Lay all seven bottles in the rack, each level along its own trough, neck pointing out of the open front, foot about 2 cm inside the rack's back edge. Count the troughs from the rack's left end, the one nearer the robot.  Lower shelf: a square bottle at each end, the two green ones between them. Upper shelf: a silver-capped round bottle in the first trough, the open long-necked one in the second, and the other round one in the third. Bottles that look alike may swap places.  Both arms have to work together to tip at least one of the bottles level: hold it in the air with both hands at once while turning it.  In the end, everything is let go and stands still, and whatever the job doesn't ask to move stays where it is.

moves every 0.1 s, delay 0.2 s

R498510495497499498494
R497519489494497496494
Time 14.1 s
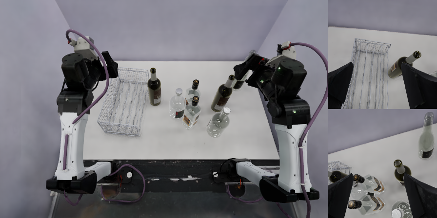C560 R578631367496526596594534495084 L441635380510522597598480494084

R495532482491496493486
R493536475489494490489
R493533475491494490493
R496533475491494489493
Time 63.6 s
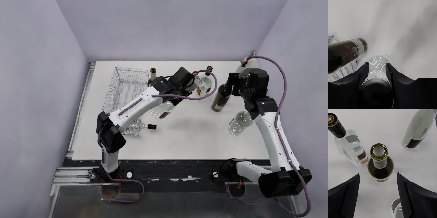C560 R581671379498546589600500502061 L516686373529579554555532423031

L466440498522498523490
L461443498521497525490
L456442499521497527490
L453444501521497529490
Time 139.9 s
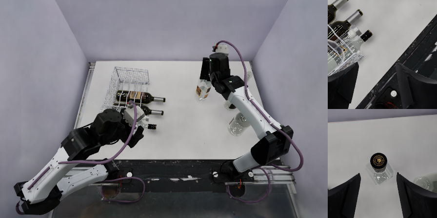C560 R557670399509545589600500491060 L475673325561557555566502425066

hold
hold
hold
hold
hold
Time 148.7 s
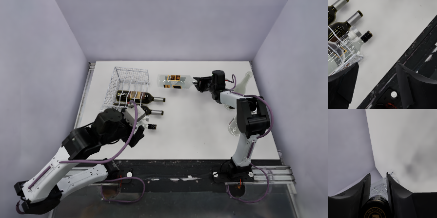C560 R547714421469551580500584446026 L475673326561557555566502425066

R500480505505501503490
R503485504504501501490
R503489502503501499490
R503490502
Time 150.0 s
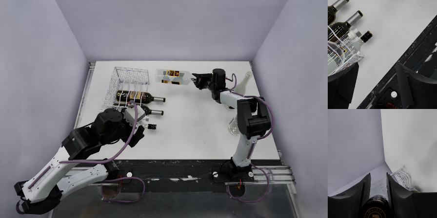C560 R545708422465544583494587452026 L475673326561557555566502425066

hold
hold
hold
R500502500
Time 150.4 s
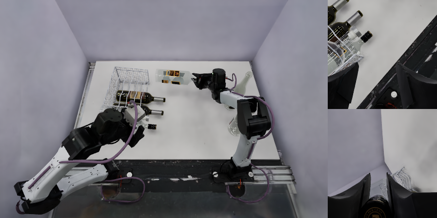C560 R545707423465543583495588452026 L475673326561557555566502425066

R500503499
R500504499
R500503499
R500511498
R501518497498501500490
R500530496497501500490
R499542495497502500490
R497555494496503499490
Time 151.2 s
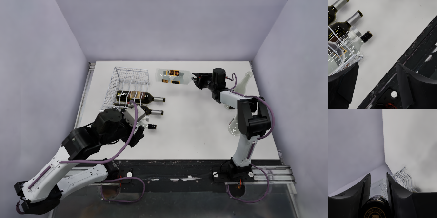C560 R545707423466542584495588453026 L475673326561557555566502425066

R495566492495504499490
R489567491494504499490
R484559490496503500490
R479545493498503501490
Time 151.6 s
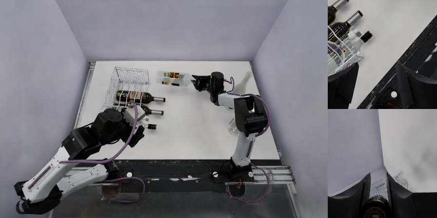C560 R545715423468542585495589454026 L475673326561557555566502425066

R478534496501503503490
R477524499501503504490
R478518501501503504490
R478512503501503503490
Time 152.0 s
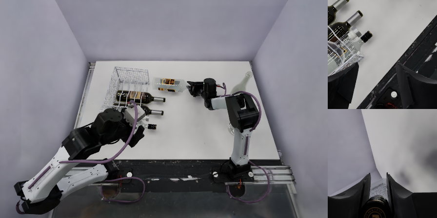C560 R539726422470544585497588453026 L475673326561557555566502425066

R479506506501502503490
R483502507502502503490
R486503505501503504490
R488508503499503503490
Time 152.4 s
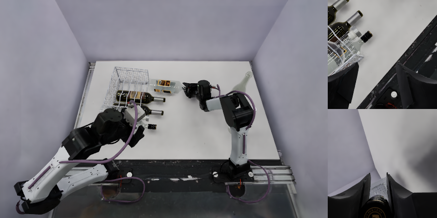C560 R532728422470543585496589454026 L475673326561557555566502425066

R489513501498503502490
R488514501498502502490
R489514500497502502490
R491514497497500502490
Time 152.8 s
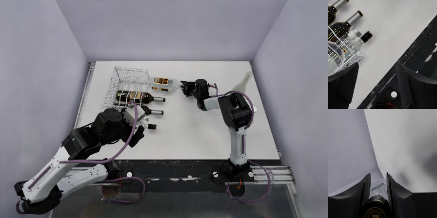C560 R529726424470541586495590456026 L475673326561557555566502425066

R493512494496498503490
R495514493496498503490
R495514494496498502490
R496514494496498502490
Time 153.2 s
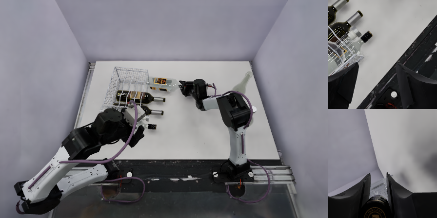C560 R527726424469541586495590456026 L475673326561557555566502425066

R497514494496499502490
R497514495496499502490
R497514495496499502490
R498514495496499502490
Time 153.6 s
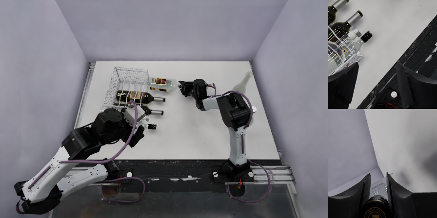C560 R527726424468541586495590456026 L475673326561557555566502425066

R498513495496500501490
R499510496
R500507497
R500505497
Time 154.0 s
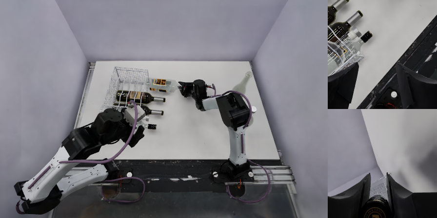C560 R526728423467542585494589454026 L475673326561557555566502425066

R500504497
R500504497
R500504498
R501504498
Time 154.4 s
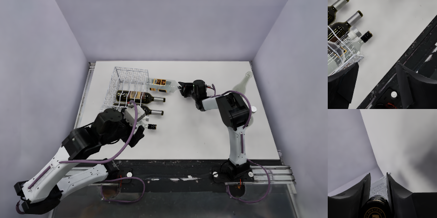C560 R526728423467542584494588453026 L475673326561557555566502425066

R502503499
R502502500
R502501501
hold
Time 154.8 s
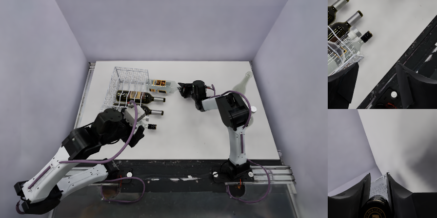C560 R526729422467543584494588452026 L475673326561557555566502425066

hold
hold
hold
R493502503500501500490
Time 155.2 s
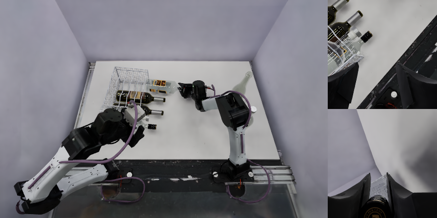C560 R526730422468544584494588452026 L475673326561557555566502425066

R485505506499503499490
R474504508499504499490
R465499510500503500490
R462492511501503500490
R465492512501503500490
R466493512501503500490
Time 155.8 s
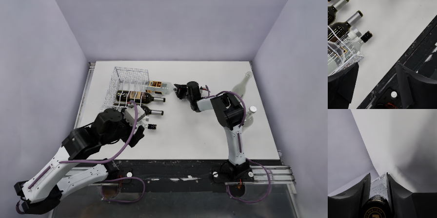C560 R518733423469545583494587451026 L475673326561557555566502425066

R466492512501503501490
R465491511502503500490
R464491511502503500490
R464492510502503500490
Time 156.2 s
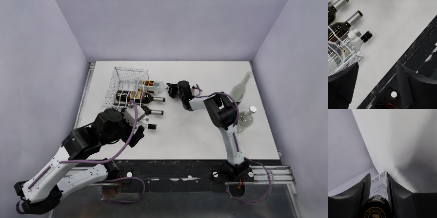C560 R507733424469545584494587451026 L475673326561557555566502425066

R465490511502503500490
R469490511502503499490
R471490510502502498490
R475489510502502497490
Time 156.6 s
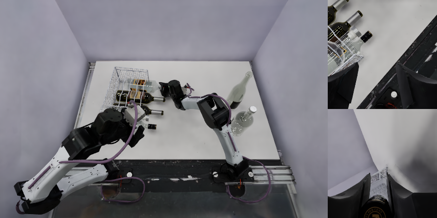C560 R495732426468544584494588452026 L475673326561557555566502425066

R478487511502502497490
R490499507500502494490
R500513501497501490490
R508525497495501487490
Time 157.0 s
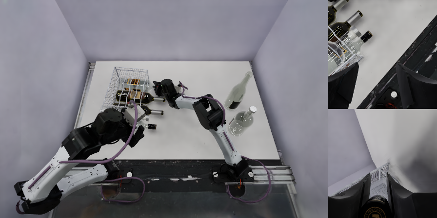C560 R486732427468544584496588452026 L475673326561557555566502425066

R513535495493500484490
R518548491490499480526
R522561486487498476526
R531559483487498477524
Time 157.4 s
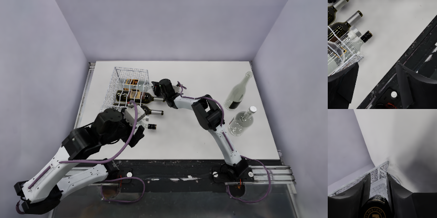C560 R484732427468545584497588452026 L475673326561557555566502425066

R541556481488498478500
R551551478488498479500
R558545475488498479500
R552545479487499479500
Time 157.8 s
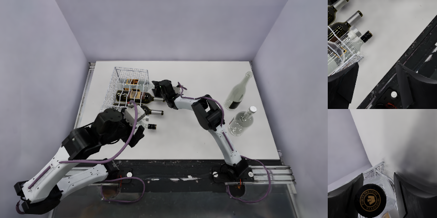C560 R486734425468546583498587451050 L475673326561557555566502425066

R554541479488498481500
R555538476488497482500
R551538474488496481500
R554533473487497480500
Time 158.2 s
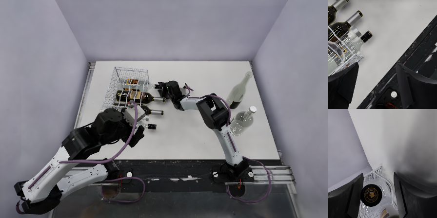C560 R496734423470547583498587450050 L475673326561557555566502425066

R553528471487497478500
R552525468487496478500
R552518464486496475505
R550513462485496472505
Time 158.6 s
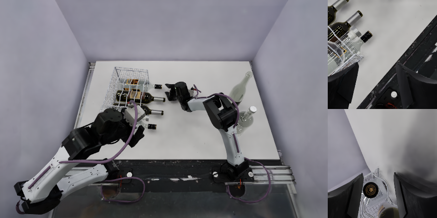C560 R508734420472551581500585447050 L475673326561557555566502425066

R550511456483495470500
R542518461484495472500
R546523459482496470500
R552529456481497468500
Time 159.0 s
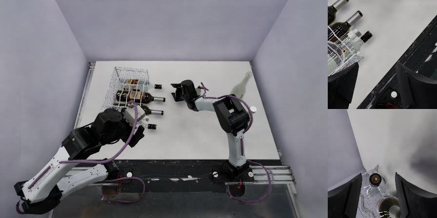C560 R516726414475555580508583445055 L475673326561557555566502425066

R548536458480498470500
R551528455481498469500
R544528463483498473500
R550527457482498471505
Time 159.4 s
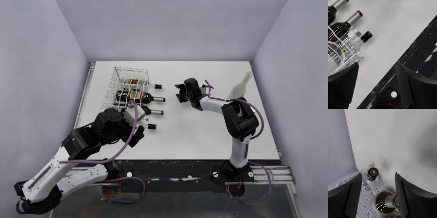C560 R522722409480561577517579441055 L475673326561557555566502425066

R555523453481498469505
R561521447480498467500
R553523454481497470500
R545529461482497473500
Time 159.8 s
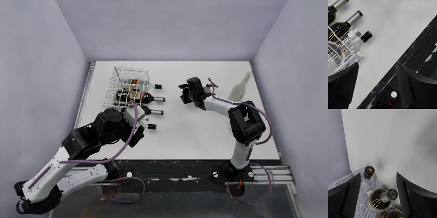C560 R528718404487566574523575438059 L475673326561557555566502425066

R547531458481497472500
R553529451479497469500
R559519445479497468500
R553517451481497471500
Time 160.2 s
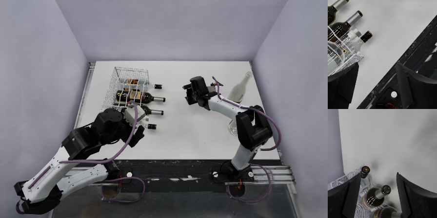C560 R533715399493569572530570435059 L475673326561557555566502425066

R546524458482497474500
R548529455479497472500
R554527448477496469500
R551524452479496471500
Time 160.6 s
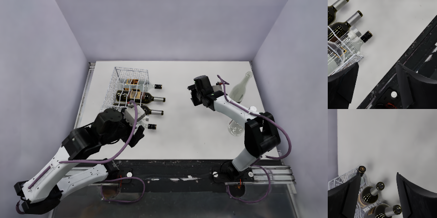C560 R540710394499571571535566434059 L475673326561557555566502425066

R554514449480496471500
R547518455481496474500
R552517450479496471500
R556514447478496470500
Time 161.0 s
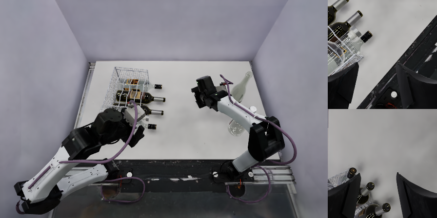C560 R546708388506574567541559431059 L475673326561557555566502425066

R551515451479496472500
R554510449479496471500
R547513455481496473500
R556503448480497470500
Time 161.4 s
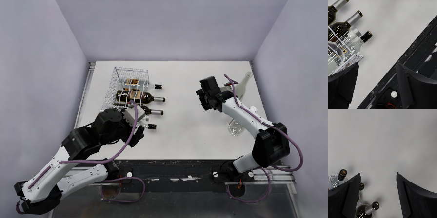C560 R552705382513576564546552428059 L475673326561557555566502425066

R565491441480497468500
R559494446480497470500
R564486443481498469500
R566485440480498467500
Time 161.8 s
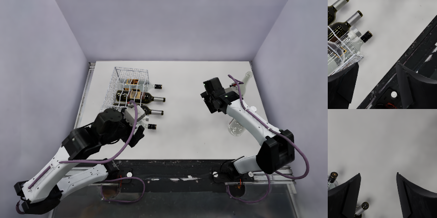C560 R560701375521576561551545427059 L475673326561557555566502425066

R559495445479498470500
R563488441479498468500
R567485437478498467500
R559493443478498469500
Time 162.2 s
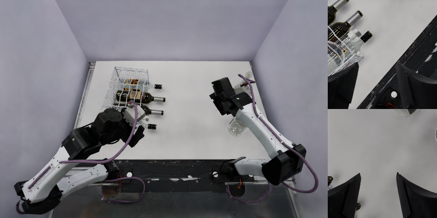C560 R569691368530573561554540426059 L475673326561557555566502425066

R563487441478499468500
R565485439477500467500
R557492446477500470500
R556491448477500470500
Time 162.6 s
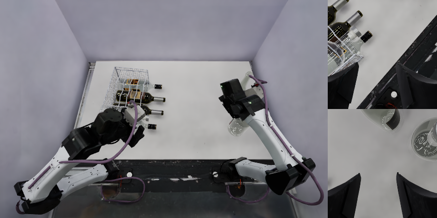C560 R579683360540570560556533424059 L475673326561557555566502425066

R553492450477500470500
R546498457476499472500
R538502462477499476500
R529507466477498479500
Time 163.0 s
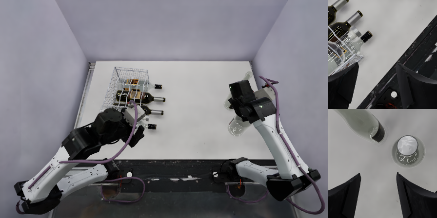C560 R589676353550565557557526422059 L475673326561557555566502425066

R525510469478498481500
R524510470478498482500
R523510471478498482500
R521510472479498484500
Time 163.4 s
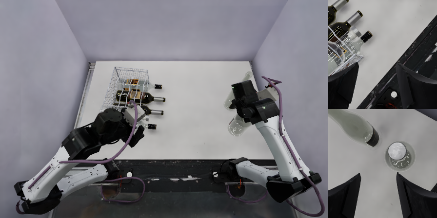C560 R591675351553563556557522421059 L475673326561557555566502425066

R517510475482498487500
R513508478485498490500
R509507482488498494500
R506507485490499496500
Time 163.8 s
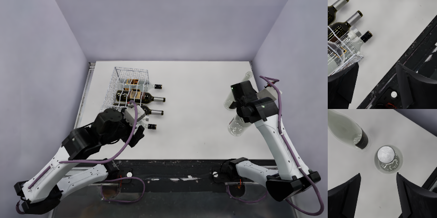C560 R595676348559563551559509420059 L475673326561557555566502425066

R503506489493500498500
R501504493496500499500
R499503497
hold
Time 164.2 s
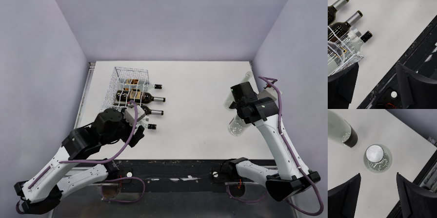C560 R597677345562564546560499420059 L475673326561557555566502425066

hold
hold
hold
hold
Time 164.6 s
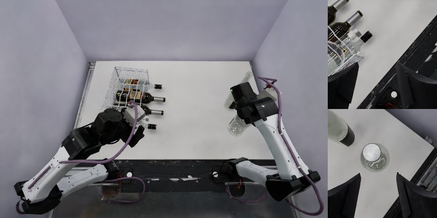C560 R598678344562564545560497420059 L475673326561557555566502425066

R503508506
R507515511
R512524517
R514528522
R512527526503496503500
R509524527504495504500
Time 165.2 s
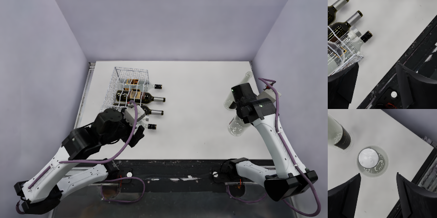C560 R601683345565564541557495418059 L475673326561557555566502425066

R504515524504494503500
R504512521504494503500
R502510520503494503500
R503512518503495503500
